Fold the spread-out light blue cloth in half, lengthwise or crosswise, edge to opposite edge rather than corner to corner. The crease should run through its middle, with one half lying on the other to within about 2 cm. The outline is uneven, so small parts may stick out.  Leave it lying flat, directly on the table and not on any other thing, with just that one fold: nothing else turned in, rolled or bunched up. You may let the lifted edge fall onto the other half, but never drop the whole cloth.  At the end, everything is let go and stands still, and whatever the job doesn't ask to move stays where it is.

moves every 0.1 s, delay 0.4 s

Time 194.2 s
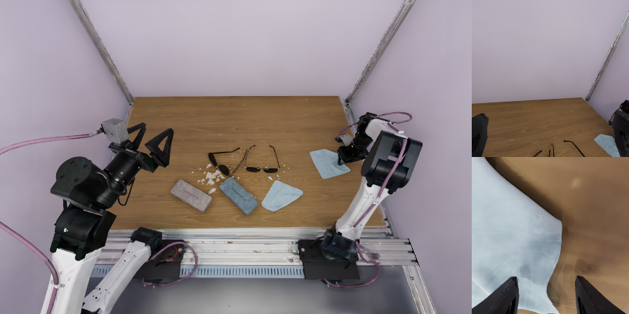C559 R615714366499600498597501525041 L448606332544497590585469457091

R500500500500500500500
hold
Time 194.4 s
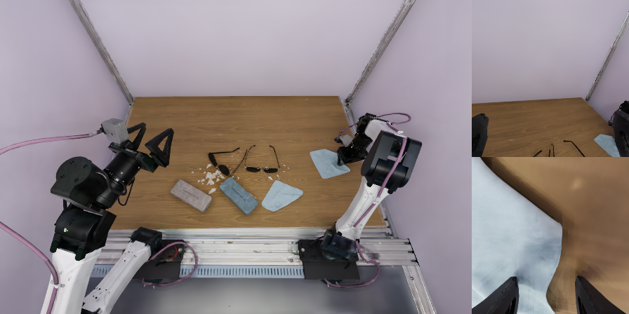C559 R615714366499600498597501525041 L448606332544497590585469457091

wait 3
R501500501
R500500501501500500460
R500500501500500500460
R501500501500500500477
R500501501500500500493
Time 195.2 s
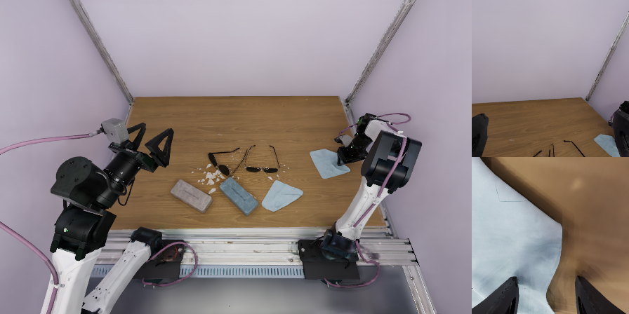C559 R615714366499600498597501525041 L448606332544497590585469457091

R500501501500500500493
R500501501500500500493
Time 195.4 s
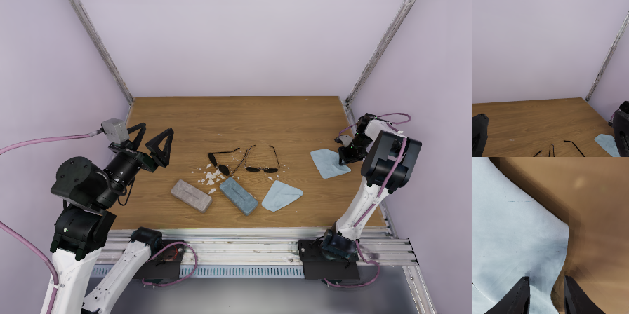C559 R615714366499600498597501525008 L448606332544497590585469457091

hold
hold
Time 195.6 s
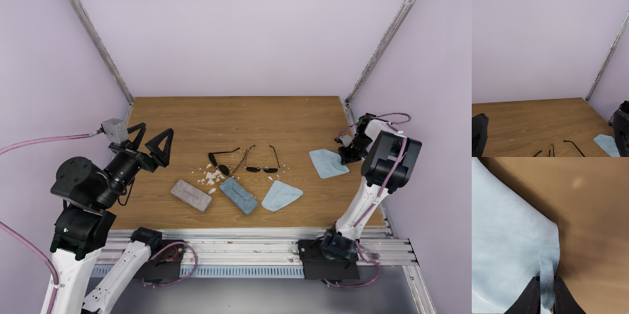C559 R615714366499600498597501525008 L448606332544497590585469457091

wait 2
R499494501501502500493
R498488500502503500493
R495476500502503500493
R493463499502503500493
R488452499502502500493
R484445497503502500493
R477448493503502500493
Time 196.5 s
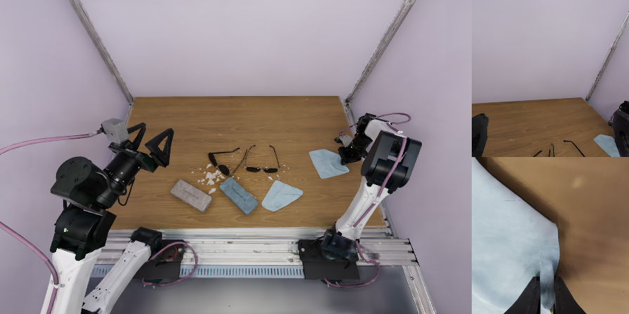C559 R615714366499600498597501524008 L448606332544497590585469457091

R471456489
R467469487
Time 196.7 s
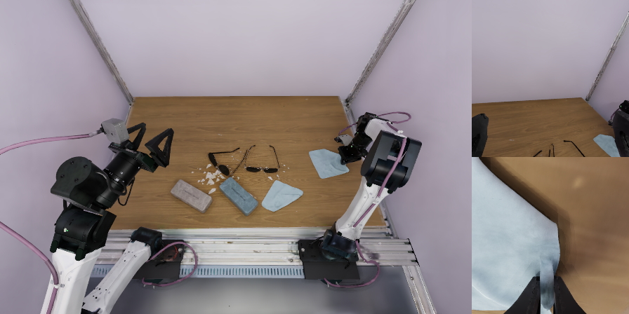C559 R614711366499600498597501524008 L448606332544497590585469457091

R465480486
R463493483
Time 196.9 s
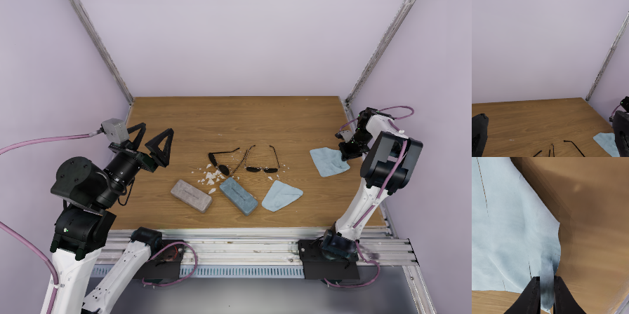C559 R612704367500600500597500524008 L448606332544497590585469457091

R462503481498503501493
R463510483501503496493
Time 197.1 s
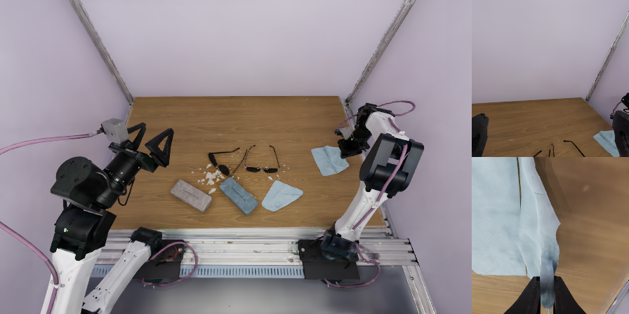C559 R607699367500600501597499524008 L448606332544497590585469457091

R464513488504503491493
R471510492510503474493
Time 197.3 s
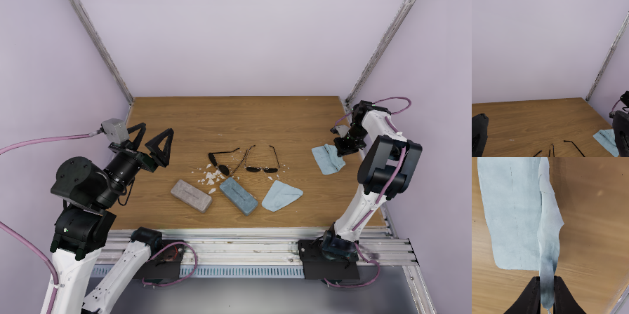C559 R602698366500600500597500525008 L448606332544497590585469457091

R478506498515504460493
R486501502519504449493
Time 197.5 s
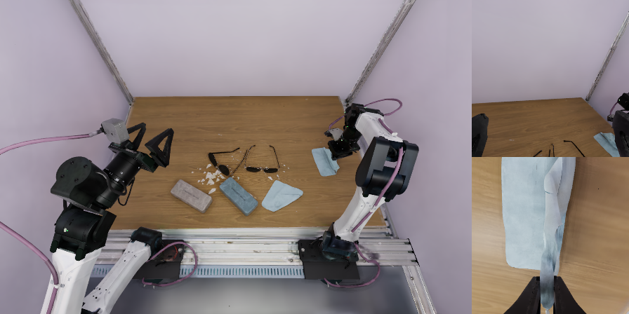C559 R595701362500600496597501525008 L448606332544497590585469457091

R492498504522505445493
R490500501519507457493
